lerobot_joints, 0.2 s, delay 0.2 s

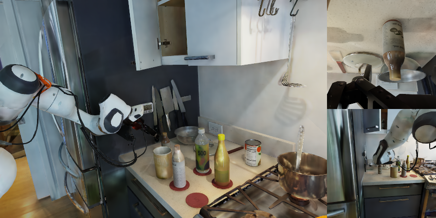R joints 59 58 -50 -96 37 170 21, 793 166 148, 65 -21 -73, 31 95 1, 88. Camera -1 -569 565, 75 62 -25, 62 -78 -9
{"j1.pos": 59.2, "j2.pos": 58.5, "j3.pos": -50.5, "j4.pos": -95.7, "j5.pos": 37.3, "j6.pos": 170.2, "j7.pos": 20.5, "grip.pos": 100}

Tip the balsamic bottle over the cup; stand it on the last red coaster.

{"j1.pos": 60.5, "j2.pos": 61.6, "j3.pos": -53.3, "j4.pos": -93.2, "j5.pos": 37.1, "j6.pos": 166.7, "j7.pos": 24.7, "grip.pos": 100}
